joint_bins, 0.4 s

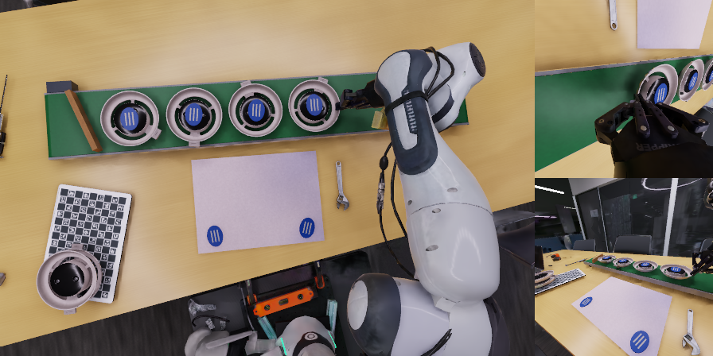R joints -17 40 -4 -80 30 110 -29, 687 -130 86, 3 46 -89, 7 89 46, 5. Camera 459 171 893, 5 -10 -99, -8 -99 9

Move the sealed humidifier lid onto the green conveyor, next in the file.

128 129 128 129 128 128 128 117
